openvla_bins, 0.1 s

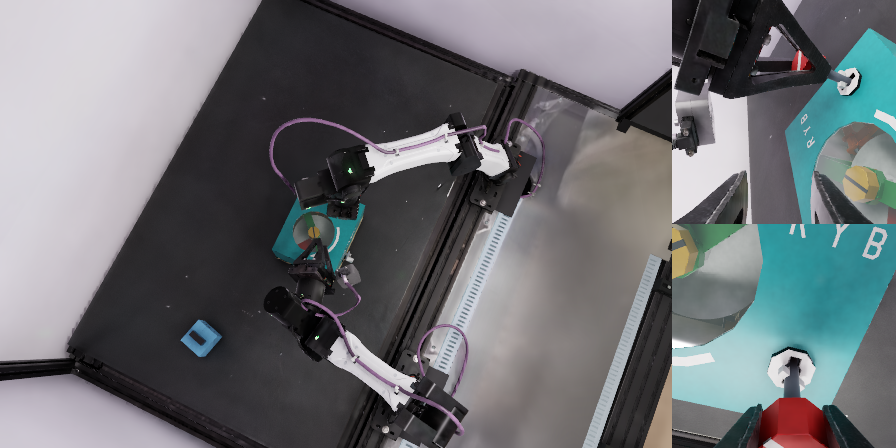R 19 -44 1241, 0 22 97, 14 -97 22, 23. L -35 51 1177, 18 -85 50, 38 53 76, 27. Camera 1369, 0 -22 -98

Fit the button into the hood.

128 128 128 128 133 154 48 128 128 128 128 128 128 77
